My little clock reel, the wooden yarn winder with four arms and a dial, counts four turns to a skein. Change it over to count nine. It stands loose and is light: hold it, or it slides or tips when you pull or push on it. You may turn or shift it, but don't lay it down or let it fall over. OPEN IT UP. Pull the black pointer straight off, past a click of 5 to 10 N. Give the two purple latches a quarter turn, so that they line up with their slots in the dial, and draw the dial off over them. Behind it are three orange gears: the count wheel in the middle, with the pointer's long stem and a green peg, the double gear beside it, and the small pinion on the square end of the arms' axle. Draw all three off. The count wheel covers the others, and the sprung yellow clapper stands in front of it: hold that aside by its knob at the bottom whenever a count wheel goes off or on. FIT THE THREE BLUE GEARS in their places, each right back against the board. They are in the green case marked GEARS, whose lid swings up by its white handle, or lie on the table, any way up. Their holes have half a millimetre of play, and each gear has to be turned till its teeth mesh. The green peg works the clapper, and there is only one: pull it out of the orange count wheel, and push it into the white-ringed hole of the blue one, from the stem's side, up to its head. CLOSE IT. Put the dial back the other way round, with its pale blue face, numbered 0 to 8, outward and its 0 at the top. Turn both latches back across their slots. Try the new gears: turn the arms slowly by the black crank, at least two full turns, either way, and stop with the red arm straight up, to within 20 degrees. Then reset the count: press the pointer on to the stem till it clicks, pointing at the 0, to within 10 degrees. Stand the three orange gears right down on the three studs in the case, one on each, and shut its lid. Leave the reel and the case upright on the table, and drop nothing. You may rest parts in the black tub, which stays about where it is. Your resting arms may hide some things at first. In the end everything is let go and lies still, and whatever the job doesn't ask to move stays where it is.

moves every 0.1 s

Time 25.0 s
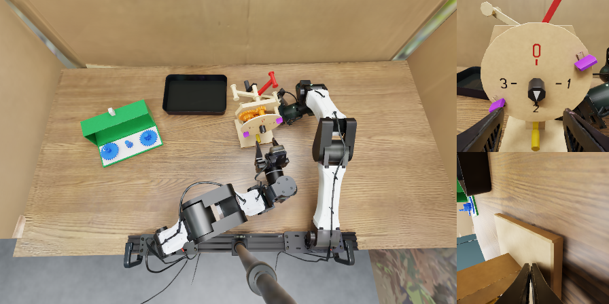C571 R534720358418556492556583508000 L531685323480502598598500520053

R523559483491498481500 L502500501
R524561482491498480500
R525564481490498479500
R526566480490498478500
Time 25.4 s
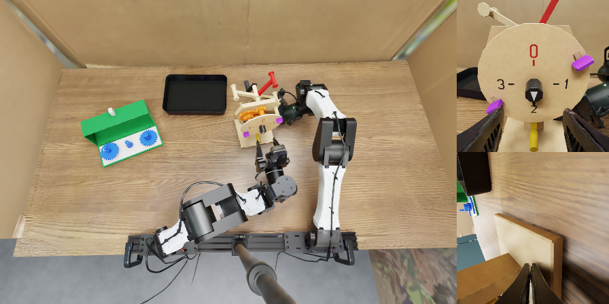C571 R534720358418556492556583508000 L531685323481502598598500519053

R526566480490498478500
R526566480490498478500
R526566480490498478500
R526566480490498478500
R526566480490498478500
R526566480490498478500
R526566480490498478500
R526566480490498478500
R526566480490498478500
R526566480490498478500
R526566480490498477500
R526566480490498477500
R526566480490497477500
R500500500500500500500
hold
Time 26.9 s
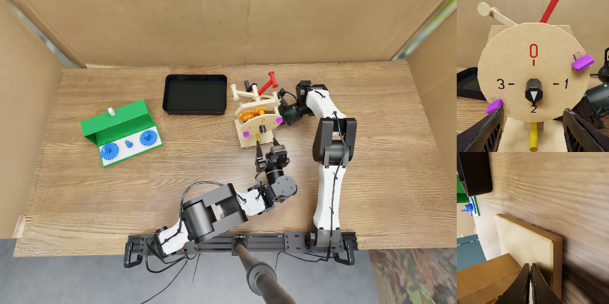C571 R534720358417555492555583507000 L531685323481502598598500519053

R501504500
R503506499
R503507499500500497500
R503507499500500496500
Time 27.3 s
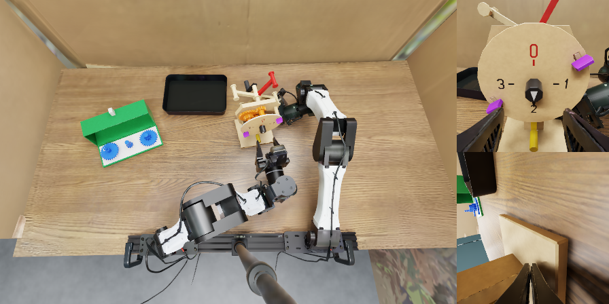C571 R534719358416554492553584507000 L531685323481502598598500519053

R504507499499500496500
R504507498499500496500
R504507498499500496500
R503506498499500497500
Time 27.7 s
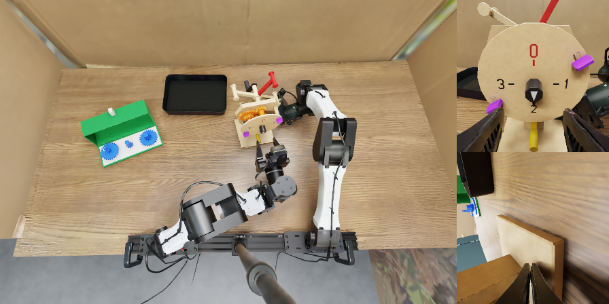C571 R534719358417555492555583508000 L531685323481502598598500519053

R502505498
R501504498
R501504498
R503507497498499497500 L499499509
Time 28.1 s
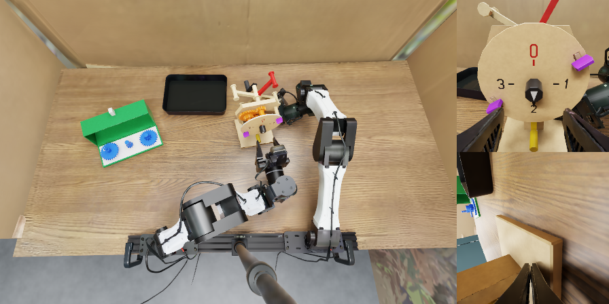C571 R534720358417555493555583507000 L531685324481502598598500519053

R504511496498499496500 L498498517500499499500
R507519495498499493500 L497498523
R509525493497498492500 L500499522
R509527491496498491500 L502500516
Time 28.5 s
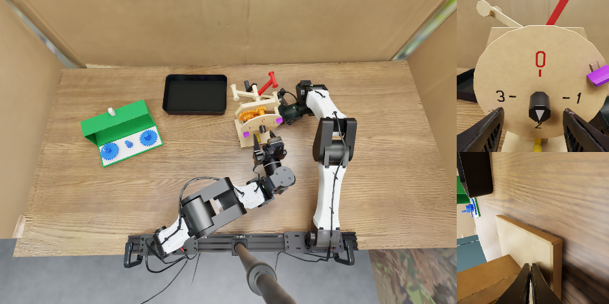C571 R534720358417555493555583507000 L528685330477502597597499523053

R511532490495498490500 L504501511
R512535489495498488500 L505500507
R513538488494498487500 L505500506
R514541487494498487500 L504500505
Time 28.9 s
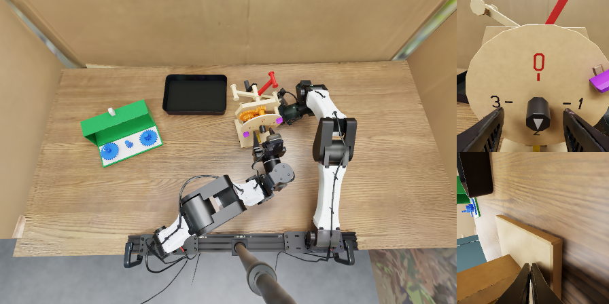C571 R534720358417555493555583507000 L528685332478502598598499522053

R515543486493498486500 L504500505
R516546485493498485500 L504500505
R517549485493497484500 L504500505
R517550484492497483500 L503500505
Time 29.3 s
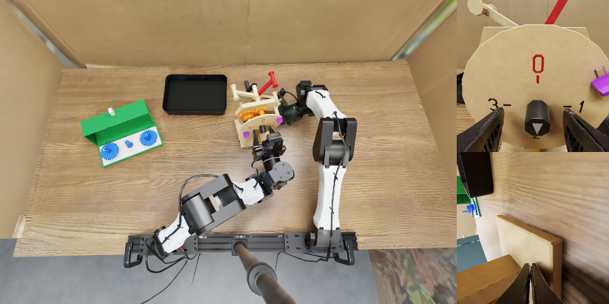C571 R534720358417555493554584507000 L528685333478502598598499522053

R517550484492497483500 L504500504
R517550485492497483500 L504500503
R517550484492497483500 L504500502
R517550485492497483500 L504500502
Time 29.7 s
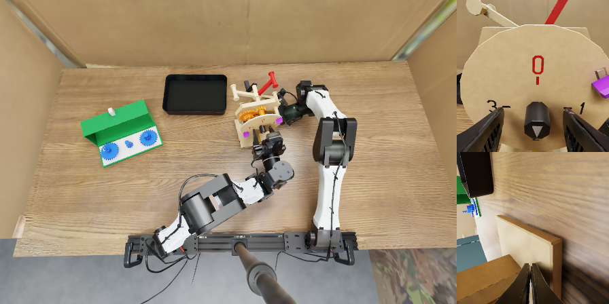C571 R534720358417555493554584507000 L528685334478502598598499522053

R517550484492497483500 L504500502
R517550485492497483500 L503500501
R517550485492497483500
R517550485493497483500
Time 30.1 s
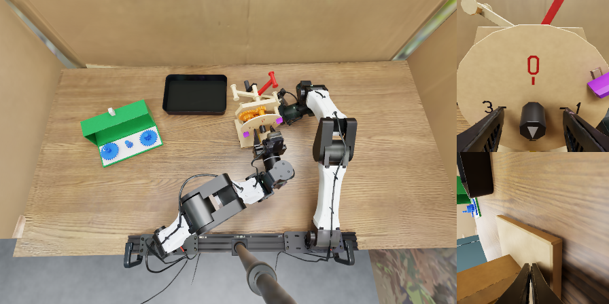C571 R534720358417555493554584507000 L529685334480502598598499520053

R517550485493497483500
R517550484492497483500 L500500500500500500492
R517550484492497483500 L500500500500500500492
R517550485492497483500 L500500500500499500484
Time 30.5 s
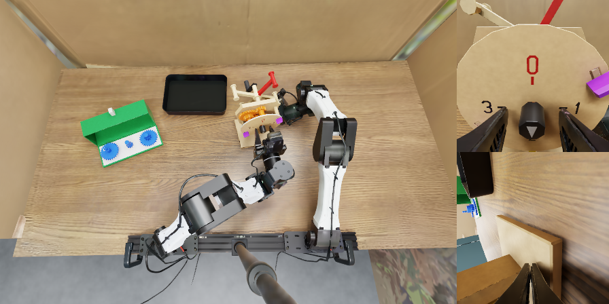C571 R534720358417555493554584507000 L529685334480502598598499520043

R517550485492497483500 L500500500500499500484
R517550485492497483500 L499500500500499500484
R517550485493497483500 L499500500500499500484
R517550485492497483500 L499500499500500500484
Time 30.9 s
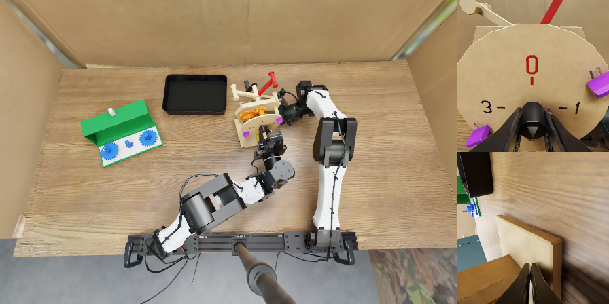C571 R534720358417555493554584507000 L529685334480502598598499520020

R517550484492497483500 L499500500500500500487
R517550485492497483500 L499500500500500500488
R517550485492497483500 L499500500500500500492
R517550485492497483500 L500500500500500500492
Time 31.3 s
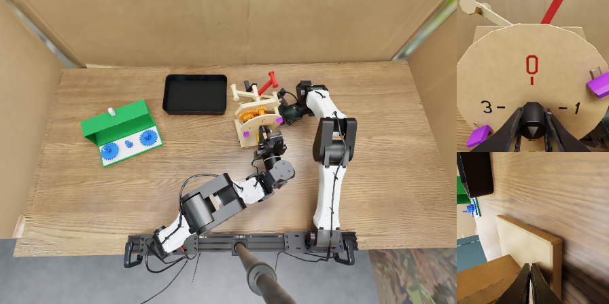C571 R534720358417555493554584507000 L529685334480502598598499520020

R517550485492497483500 L499500500500500500492
R517550485492497483500
R517550485492497483500
R517550485493497483500
R517550485493497483500
R517550484492497483500
R517550484492497483500
R517550485492497483500
R517550485492497483500 L501500493
R517550485492497483500 L503500487
R517550485492497483500 L504500477
R517550485493497483500 L506500468
R517550485493497483500 L504503459498505500490
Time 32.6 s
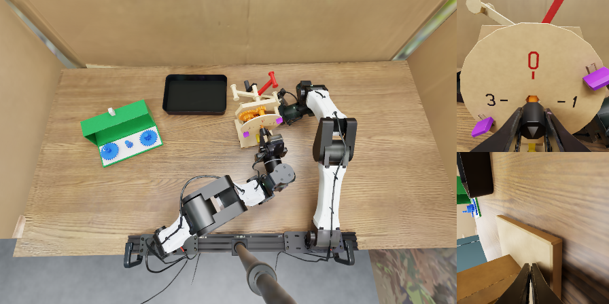C571 R534720358417555493554584507000 L530685332479502598598498521020

R517550484492497483500 L500505454496509500490
R517550484492497483500 L491503460492512496490
R517550484492497483500 L488497467490514489490
R517550484492497483500 L489495472487514481490
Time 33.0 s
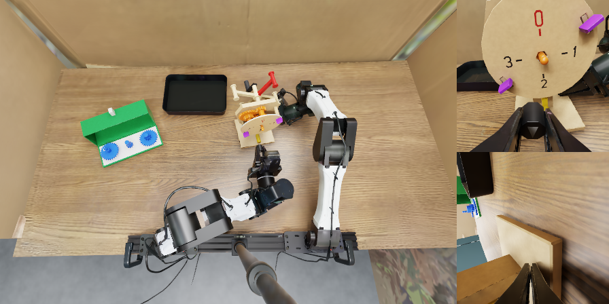C571 R534720358417555493554584507000 L527691319489512599599512509020

R517550485492497483500 L492499475484513478490
R517550485492497483500 L494503477481510477490
R517550485492497483500 L495505478480508478490
R517550485493497483500 L495506480479504478490
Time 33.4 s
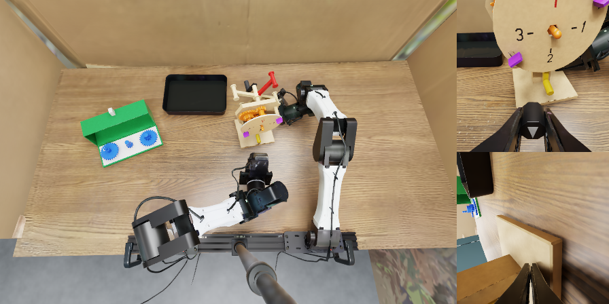C571 R534720358417555493554584507000 L521694311502537593600501497020

R517550485493497483500 L494507482478502480490
R517550484492497483500 L494506485477498481490
R517550484492497483500 L495503488478496481490
R517550484492497483500 L500498490479494480490
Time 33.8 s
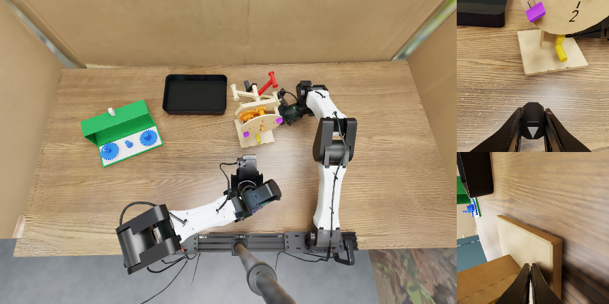C571 R534720358417555493554584507000 L515700306504558581600494500020

R517550484492497483500 L502495490479493481490
R517550484492497483500 L502495491480491483490
R517550485492497483500 L502495491480490484490
R517550484492497483500 L502496492481489485490
